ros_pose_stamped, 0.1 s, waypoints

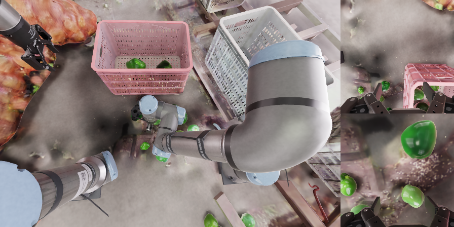R 288 46 72, 1 1 -100, 96 -27 1, 87. L 470 400 422, 0 -7 -100, 100 0 0, 84. Camera 70 4 905, 31 -8 -95, -8 -99 6
right_pose: {position: {x: 0.2878, y: 0.0462, z: 0.0723}, orientation: {x: 0.798, y: 0.602, z: 0.006, w: 0.000}}
right_gripper: {position: 0.0871}
left_pose: {position: {x: 0.4701, y: 0.4002, z: 0.4224}, orientation: {x: 0.706, y: 0.707, z: -0.024, w: 0.023}}
left_gripper: {position: 0.0842}

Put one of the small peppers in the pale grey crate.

right_pose: {position: {x: 0.3098, y: 0.0248, z: 0.0756}, orientation: {x: 0.788, y: 0.615, z: 0.002, w: 0.002}}
right_gripper: {position: 0.0876}
left_pose: {position: {x: 0.4701, y: 0.4002, z: 0.4222}, orientation: {x: 0.708, y: 0.706, z: -0.029, w: 0.023}}
left_gripper: {position: 0.0841}
